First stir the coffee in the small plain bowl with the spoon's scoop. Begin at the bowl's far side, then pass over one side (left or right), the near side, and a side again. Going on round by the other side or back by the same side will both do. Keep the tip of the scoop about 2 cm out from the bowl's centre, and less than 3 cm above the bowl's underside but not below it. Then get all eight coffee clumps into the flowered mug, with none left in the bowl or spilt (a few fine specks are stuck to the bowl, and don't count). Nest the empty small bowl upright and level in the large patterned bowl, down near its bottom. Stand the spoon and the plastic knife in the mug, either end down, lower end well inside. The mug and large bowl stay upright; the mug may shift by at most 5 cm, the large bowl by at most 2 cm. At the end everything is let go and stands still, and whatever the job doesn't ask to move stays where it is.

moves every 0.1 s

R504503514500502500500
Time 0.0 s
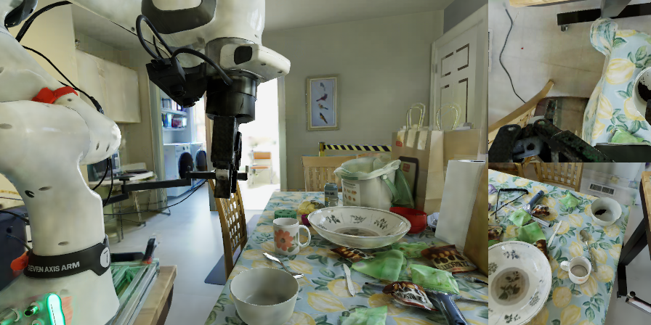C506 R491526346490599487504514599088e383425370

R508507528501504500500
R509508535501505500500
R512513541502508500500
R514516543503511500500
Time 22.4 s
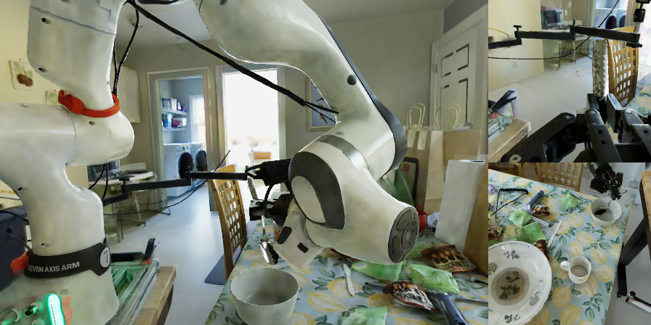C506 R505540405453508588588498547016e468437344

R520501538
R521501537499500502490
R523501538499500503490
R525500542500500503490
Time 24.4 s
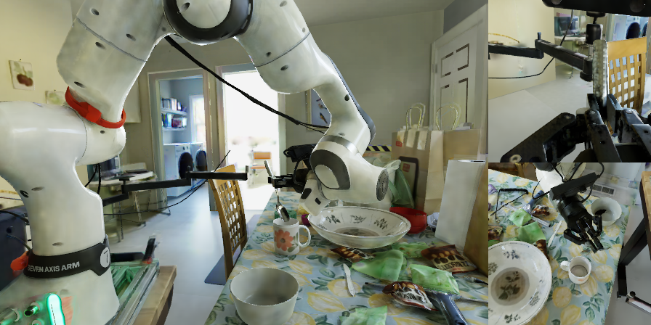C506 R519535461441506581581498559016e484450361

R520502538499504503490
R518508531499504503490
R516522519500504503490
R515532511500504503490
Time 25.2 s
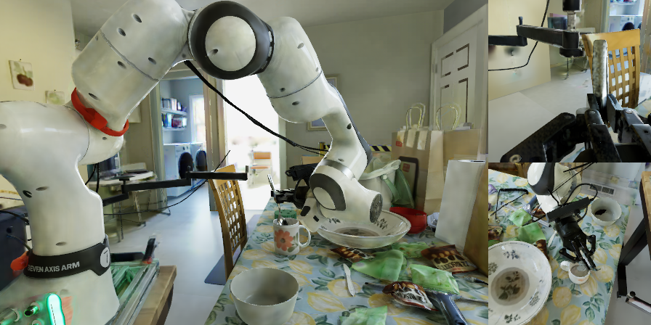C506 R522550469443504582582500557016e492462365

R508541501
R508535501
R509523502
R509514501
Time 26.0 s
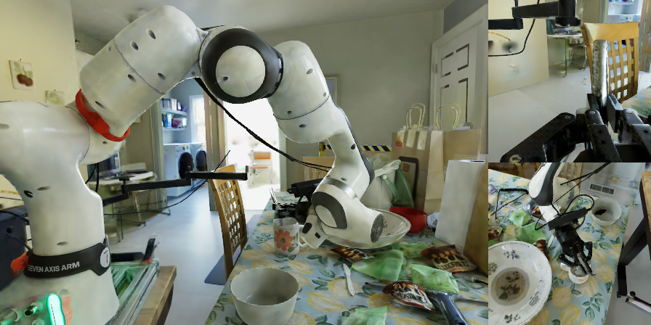C506 R523560470444504582582499557020e495469366

R503503500498500500524
R501503500498500500515
R500502500499500501506
hold
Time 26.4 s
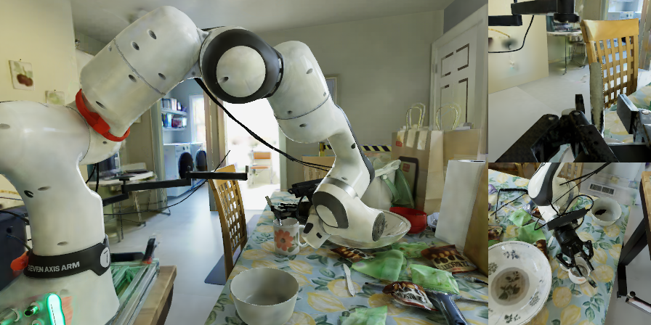C506 R524561470444505582582499557039e495469366

hold
hold
hold
hold
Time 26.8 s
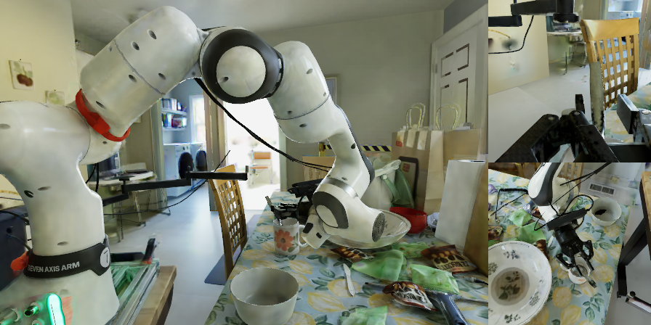C506 R524561470444505582582500557039e495469366

hold
hold
R500501485499499497500
R500502470497497493500
R499502457497496490500
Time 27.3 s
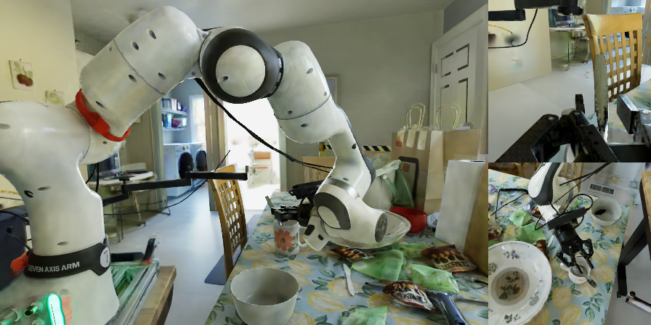C506 R524563466442508581581500558039e495469366

R497499448497495488500
R493496445497494487500
R490494457498495490500
R486493458498495489500
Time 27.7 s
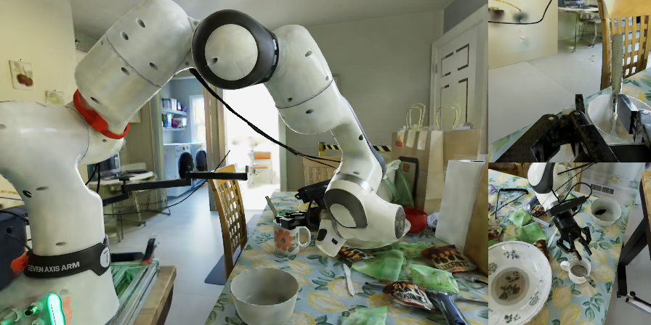C506 R526565453440518578578494562039e493465362

R483495457498494488500
R481496451497493486500
R483495460498494488500
R483494458497494488500
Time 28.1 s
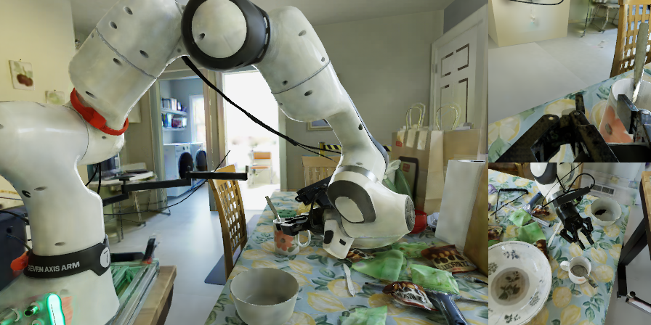C506 R524566441438528573573488567039e490459360

R482495456497494486500
R481497451496493485500
R483497461497495487500
R482497460497494487500
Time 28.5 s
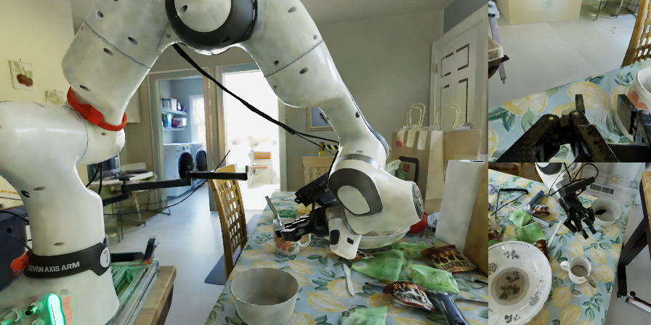C506 R522567429437538568567483572039e486453359

R481498458496494485500
R480500453496493484500
R482497463497495487500
R481497461497494486500
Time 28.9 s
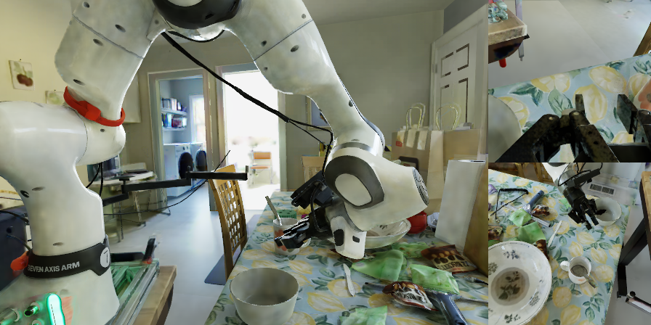C506 R520568417438548562561479577039e481447358

R480498458497493485500
R478499453496492484500
R480497463497494487500
R479497462497494487500
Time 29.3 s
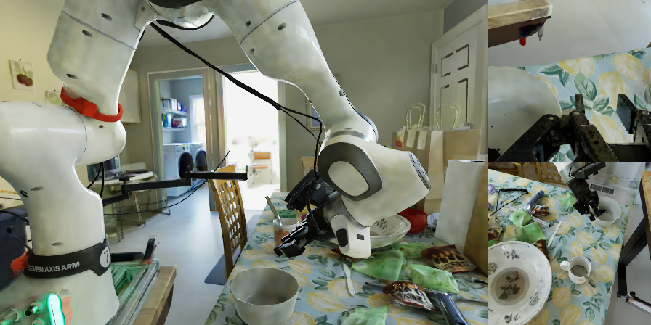C506 R518569406441558556553476581039e476441357

R479498459496494486500
R477500453496493484500
R479498462497494487500
R477497461497494487500
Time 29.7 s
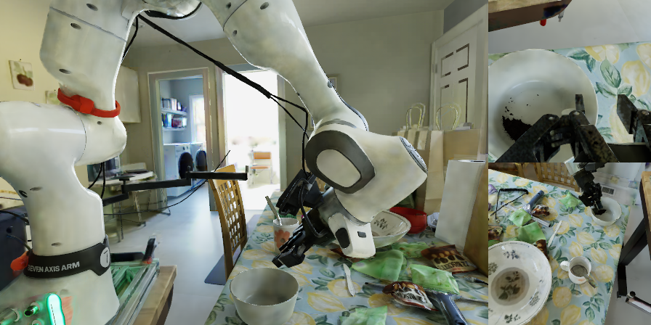C506 R515570394446568550546473585039e470436357

R477498459497493487500
R475500455496492486500
R478499464497494489500
R477500465498494489500
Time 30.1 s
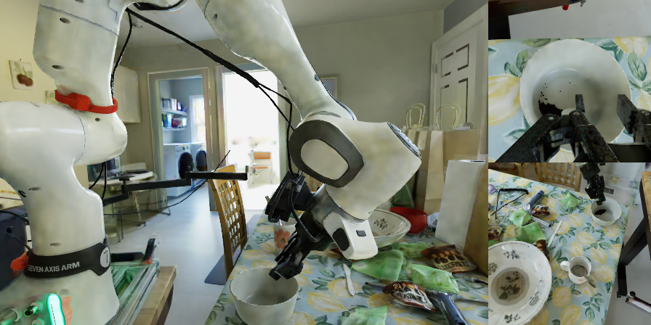C506 R512571382451575545538473588039e464431357

R477501467498494489500
R477502468498494490500
R478501471498495491500
R480500476498495492500
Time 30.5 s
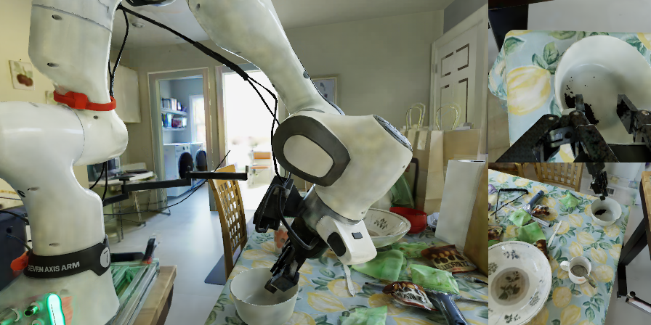C506 R509572374456580541533472590039e460429357

R483499482499496494500
R484500487499496495500
R485502489500497496500
R485503490500497497500
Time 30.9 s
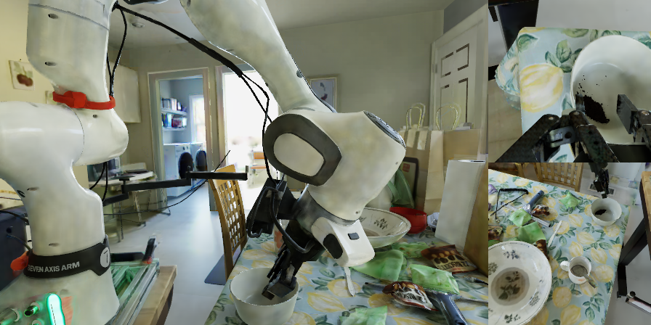C506 R507573370458582539530472591039e458427357

R484504490500497497500
R485504490500498497500
R485504490501498497500
R486503492501498497500
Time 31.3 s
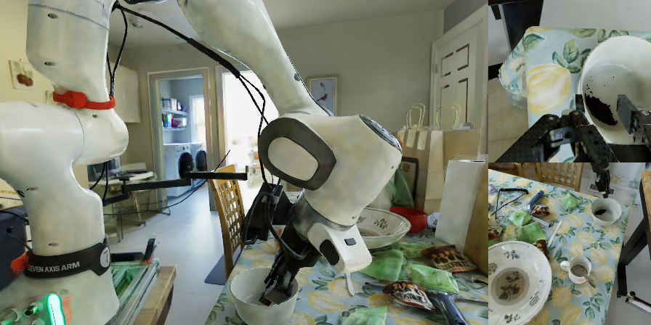C506 R506575368458582538530472591039e458427356

R488501493501498498500
R489500496501498498500
R490499497501498498500
R490499497500498498500
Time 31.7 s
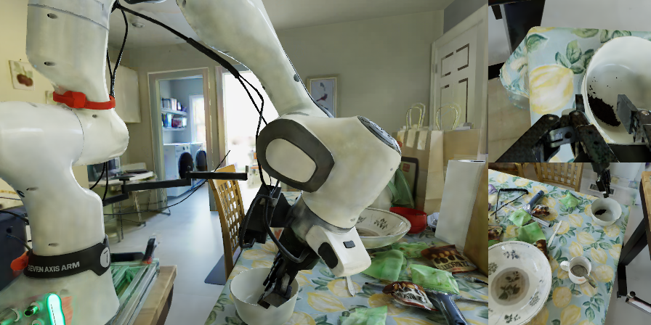C506 R505575367458582539530472591039e457427356

R490499497500498498500
R491498498
R494498499
R497498500
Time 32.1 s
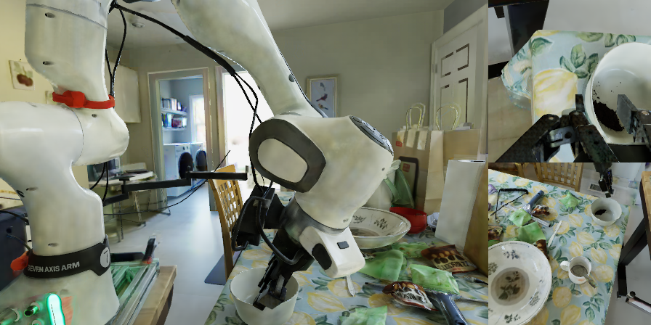C506 R503575366459583538528472592039e456427356

hold
hold
hold
hold
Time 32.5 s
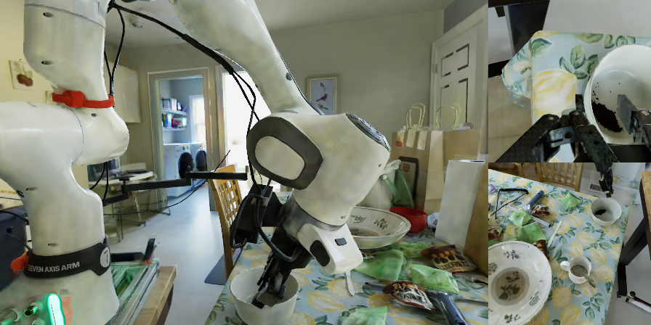C506 R503574367459583538527472592039e455426357

hold
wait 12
R502499500
R502499500
hold
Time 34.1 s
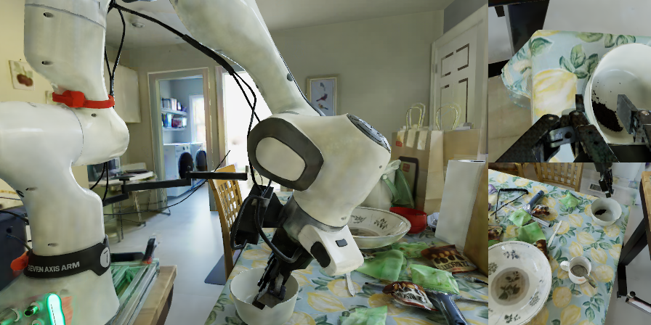C506 R503575367459583538527472592039e456426356

hold
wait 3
R497511502
R495522504
R494530505
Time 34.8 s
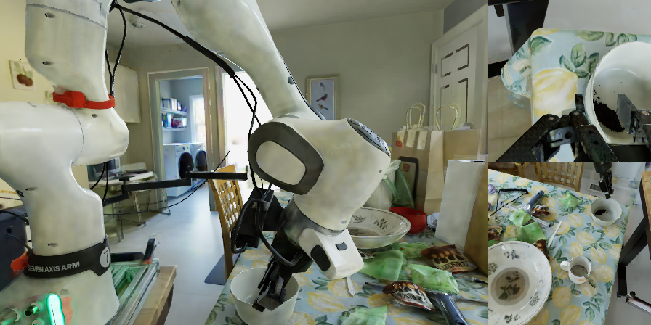C506 R503577367459583538528472592039e457427356

R493534506
R492530506
R493524506
R495515505
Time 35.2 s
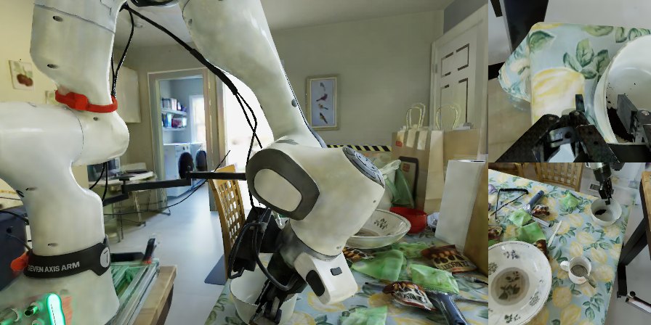C506 R501586368458583538529472592039e463431354

R497507503
R498502502
hold
R499500502501499498461
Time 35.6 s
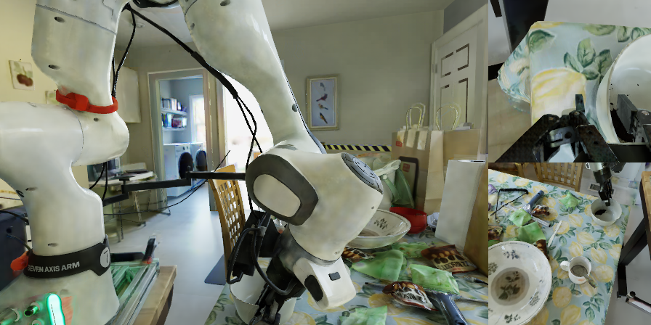C506 R501587369458583538529472592037e464432353

R499500502501499498461
R499499502501499498464
R498499502501499499474
R498499502500500499483
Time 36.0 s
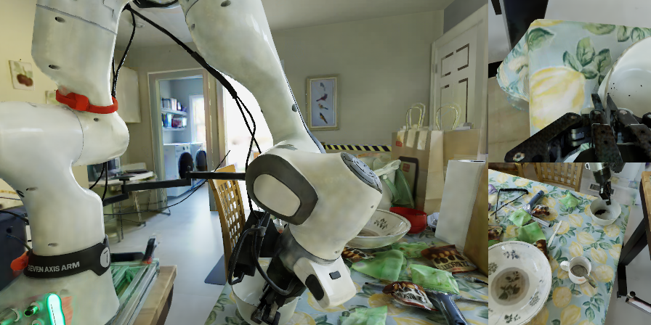C506 R501587369458583538527472592007e464432353

R498499500500501499492
R498499500500501500493
R498499500500500500493
R498499500
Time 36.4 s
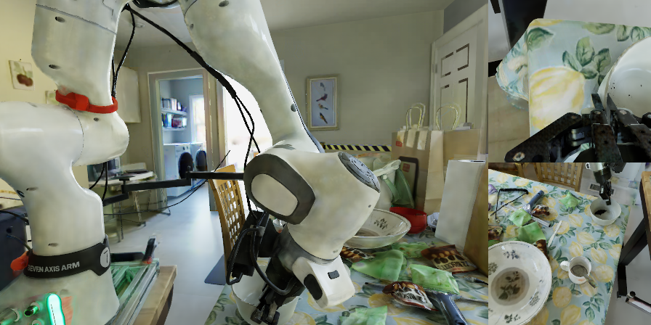C506 R501587369459583538527471592007e464432354

R498499500
R498499500
R498499500
R498486500
R499473500500500499493
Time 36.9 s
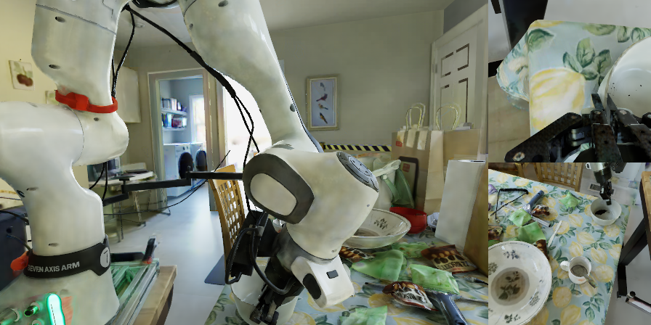C506 R500587369459583538527472592007e463431355

R506457505498498495493
R514442511496497491493
R526435524494495486493
R533432536492494483493
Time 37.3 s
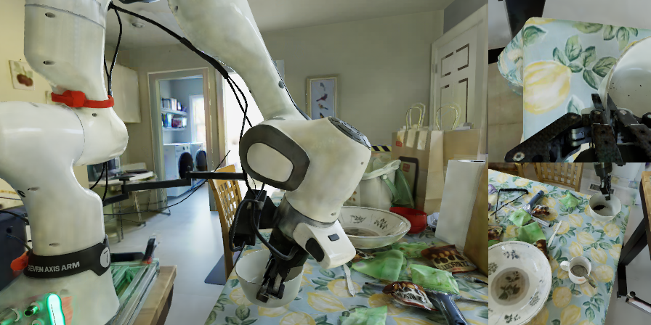C506 R505575372466588533521472594007e453425360

R534442540492495483493
R532454539492496484493
R531464535492497485493
R524477523494499489493
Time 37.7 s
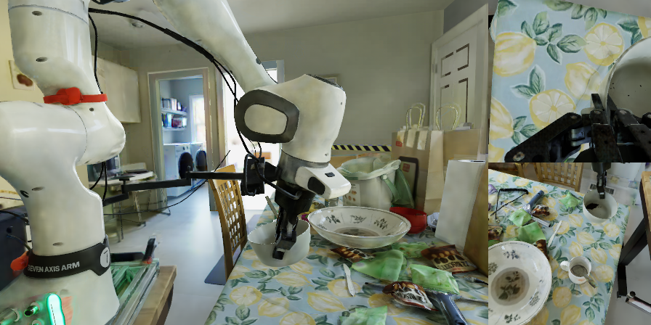C506 R514563384478594525510477597007e440420368

R526481523494499489493
R529482525494499488493
R534481530493498486493
R528482525494498489493
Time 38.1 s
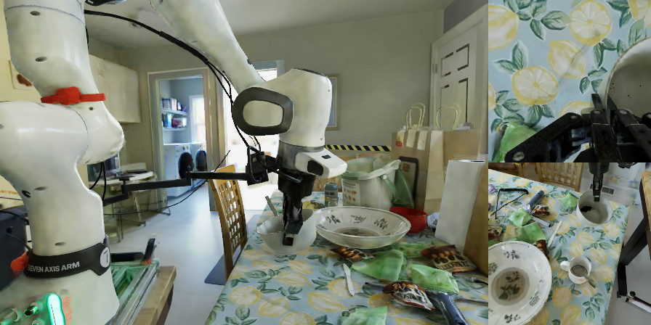C506 R520559392489597521505480598007e437419370

R529482527493498489493
R533482528492498488493
R538482533492497485493
R533483529494498488493
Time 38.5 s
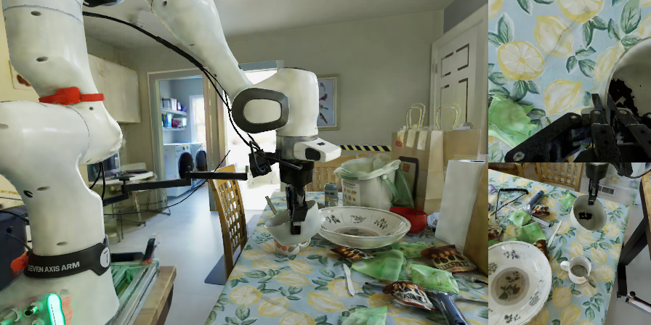C506 R526557400499599514499486599007e436419372

R534484532495498488493
R537485534494498488493
R541486539494497486493
R536489535496498489493
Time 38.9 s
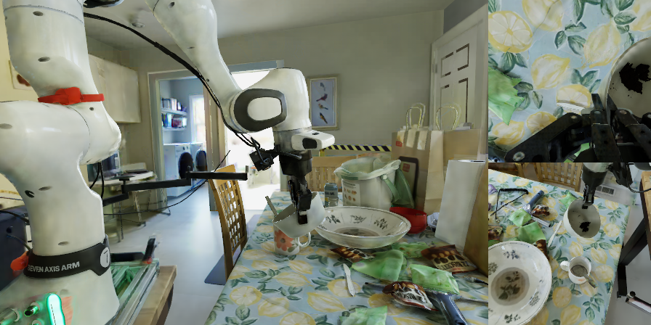C506 R532554408510599507493493600007e437419374

R536492539497498489493
R539493541497498489493
R543494546496498488493
R537494540498499490493
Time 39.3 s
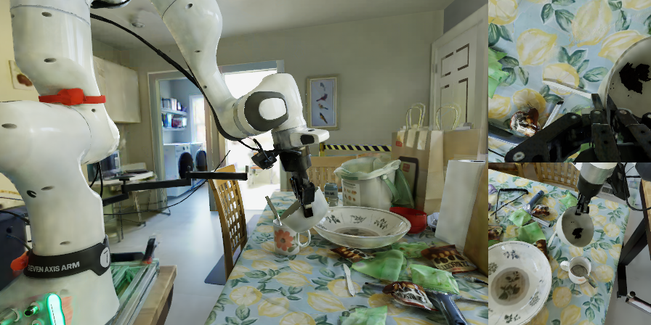C506 R538553417520598502489500599007e441420375

R537496542499500492493
R537497539500500493493
R537497538500501493493
R535498535500501493493
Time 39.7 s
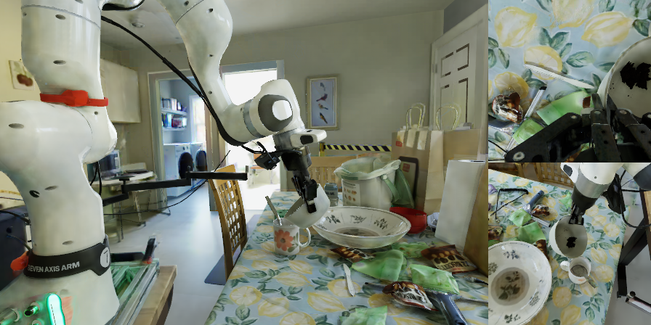C506 R543554427525597501486502599007e447423376

R532497529500501494493
R529498524500501496493
R526498520501502497493
R524498517500502497493
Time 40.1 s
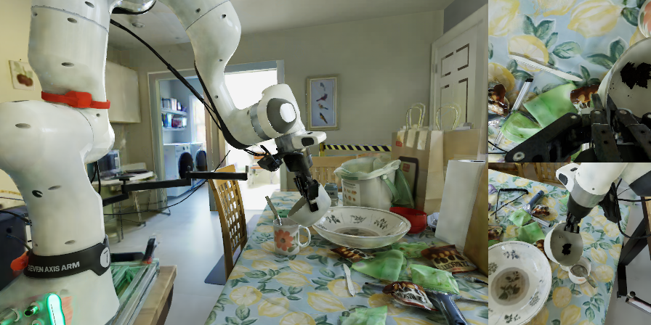C506 R546555433527596502485502599007e452425377

R523498515500503497493
R521497514500503498493
R521497514500503498493
R521497513500502498493
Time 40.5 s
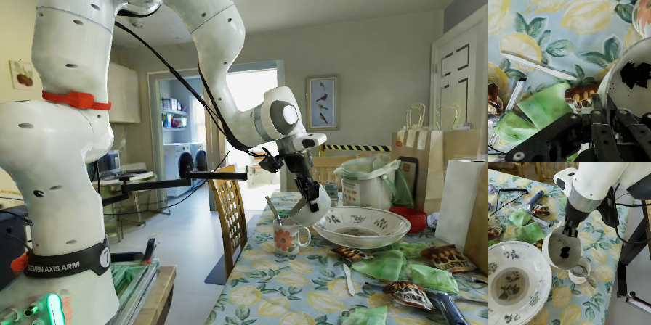C506 R547556436527596502486502599007e454426378

R520496511500502497493
R519495508500502497493
R519495506499503497493
R518494505500503497493
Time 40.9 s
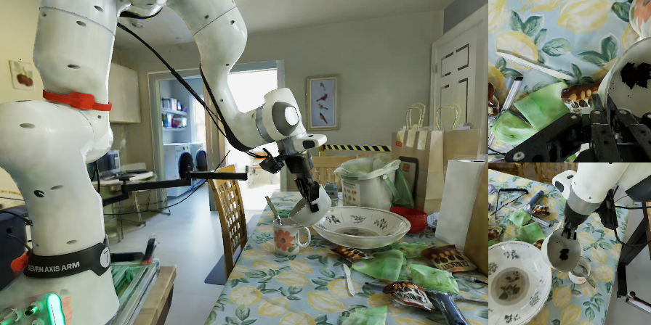C506 R547557438527596502486502599007e456427378

R518493505500503497493
R518493504500502497493
R516494504
R511497503
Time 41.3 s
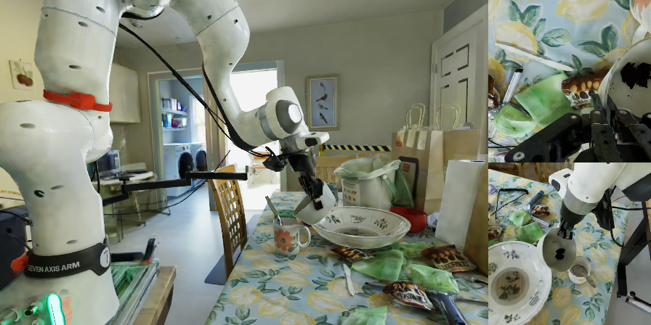C506 R551555439530595501487502599007e457427378

R505500502
R501501500
hold
R498500499
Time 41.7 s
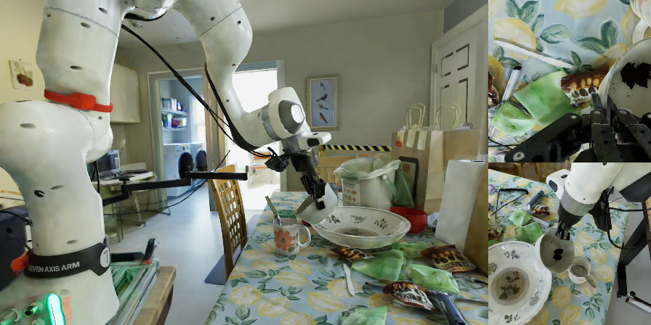C506 R552555439530595501488502599007e458428379

R498499499
R499499499
R499499499
R499499499
R499499499
R499499499
R499499499
R499499499
R499499499
R499499499
R499499499
R498499499
R498499499
R499499499
R498499499
R498499499
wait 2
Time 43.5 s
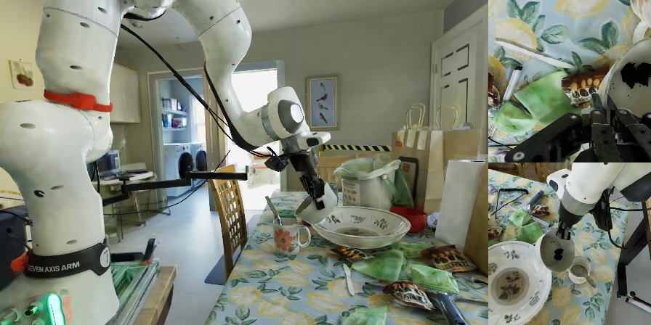C506 R552555439530595501488503599007e457427378

hold
hold
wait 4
R498498502498501496493
R495496503497502491493
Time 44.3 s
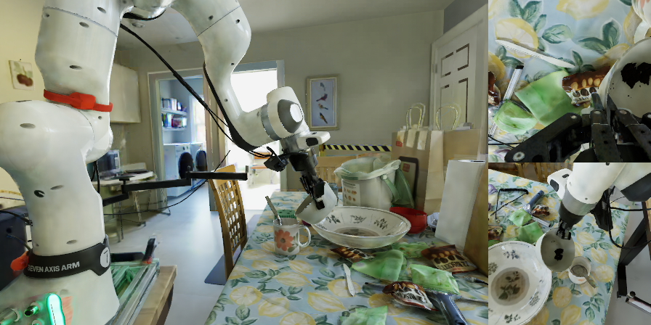C506 R552555439532595500487504599007e457427379

R490493504495504484493
R485491506494505480493
R481489507494504476493
R479486506494504475493
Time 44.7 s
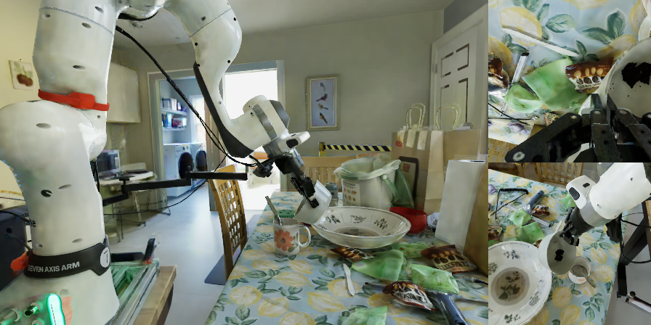C506 R547554441550587493490513599007e452426382

R480485504493504474493
R481484503493503473493
R484484503494502475493
R486485503495502476493
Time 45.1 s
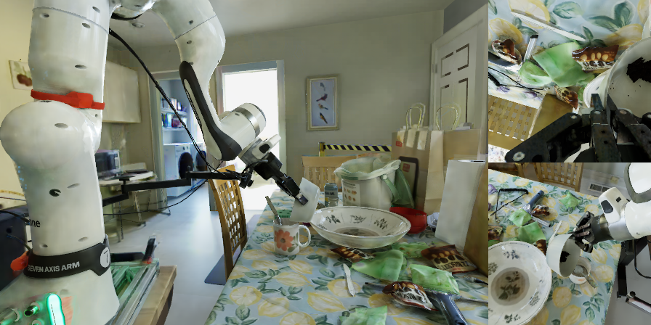C506 R541552442569571486496523597007e447424385

R488486503496502478493
R490487504496502479493
R490488505496501480493
R490489506496500480493
